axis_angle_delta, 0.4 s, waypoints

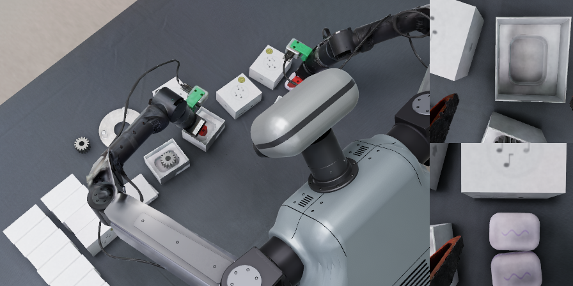R 393 -350 70, 41 9 -91, 22 -98 0, 91. L 467 6 94, 10 -30 -95, -97 -24 -3, 91. Camera -81 399 1390, 32 -28 -90, -66 -75 0

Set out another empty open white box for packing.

right position: 0.0 0.0 0.0; gripper: 9.2
left position: -1.1 -3.9 -0.2; rotation: -0.75 0.62 -0.25 2.3; gripper: 9.2
